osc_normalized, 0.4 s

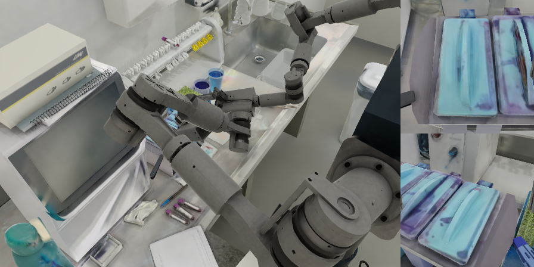R 511 -22 184, 87 39 -31, 42 -90 5, 81. L 524 106 169, 77 0 -64, -1 -100 -1, 81. Camera 15 649 961, 39 -55 -73, -82 -58 0

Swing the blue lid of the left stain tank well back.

[-0.348, 0.199, -0.155, 0.063, 0.028, 0.312, -1.00, 0.000, 0.000, 0.000, 0.000, 0.000, 0.000, -1.00]
